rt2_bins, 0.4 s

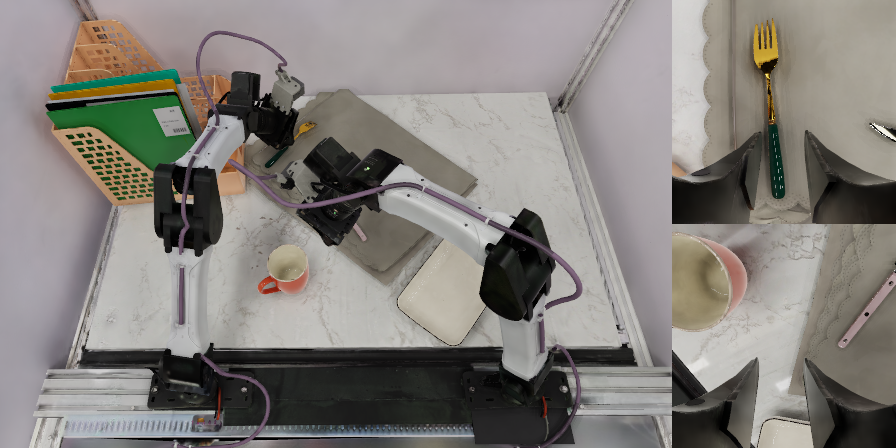R 276 51 143, 17 42 -89, 88 -48 -5, 37. L 584 166 74, 54 -49 -68, -69 -73 -2, 34. Camera -161 20 950, 49 2 -87, 0 -100 -2

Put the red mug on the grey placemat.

0 118 146 125 128 127 86 127 128 128 128 128 128 128 152
